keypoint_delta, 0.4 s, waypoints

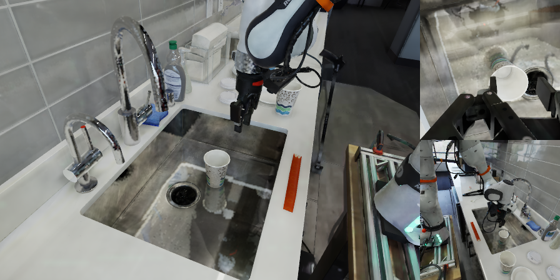R 115 431 634, -2 100 -7, -56 -6 -83, 52. Camera 693, 3 61 79, 100 -4 0

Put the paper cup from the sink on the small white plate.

R444595507505497507503505519
